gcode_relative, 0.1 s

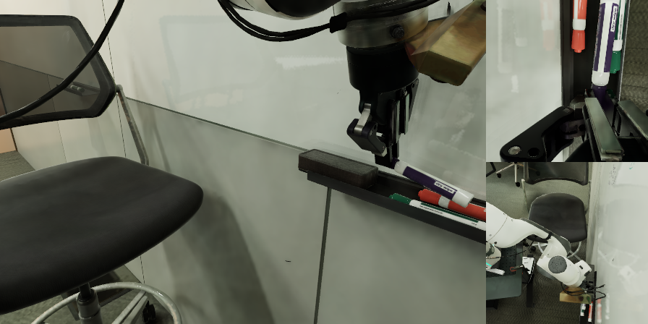R 612 -292 180, 38 -8 -92, -90 19 -39, 16. Camera 155 -373 336, 76 54 -37, 58 -82 -1

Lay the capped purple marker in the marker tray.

G91 G1 X0.0 Y0.0 Z0.0 A0.0 B0.0 C0.0 S0.0
